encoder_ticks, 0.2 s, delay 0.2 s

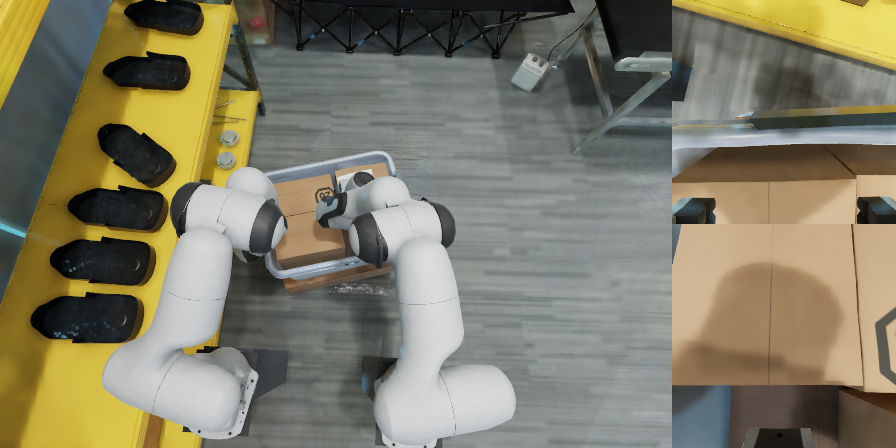R joints 13 71 6 -94 16 164 -61, 557 -58 -156, -5 17 -98, 96 27 0, 0. L joints -14 63 4 -113 -64 173 -10, 481 232 -142, 1 -5 -100, 96 26 0, 70. Camera 72 -49 1120, 33 2 -94, 6 -100 0
2192,2858,2116,979,2229,3917,1348,0,1883,2766,2092,767,1322,4018,1938,70

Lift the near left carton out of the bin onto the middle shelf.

2194,2888,2117,1007,2228,3919,1347,0,1892,2788,2082,787,1317,4027,1947,70
